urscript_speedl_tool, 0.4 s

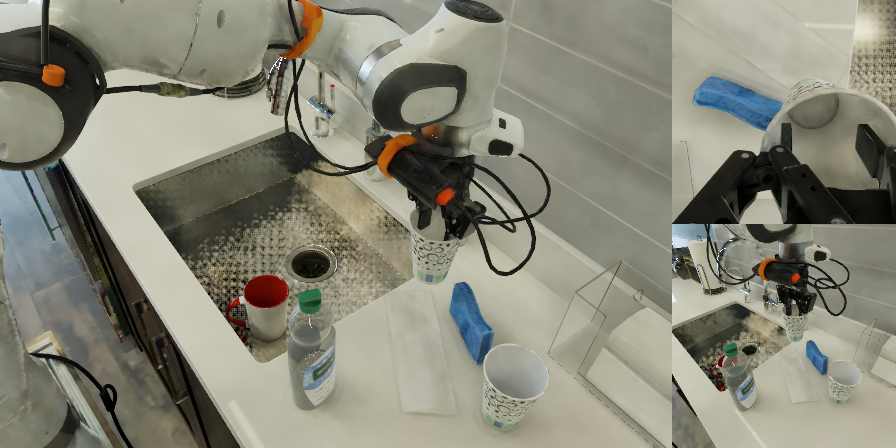R 153 613 635, 0 100 -1, -58 1 81, 52. Camera 798, 0 68 73, 100 0 0

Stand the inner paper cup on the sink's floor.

speedl(in_tool([-0.024, 0.121, 0.069, 0.00, 0.00, 0.00]), a=5)
rq_move(103)
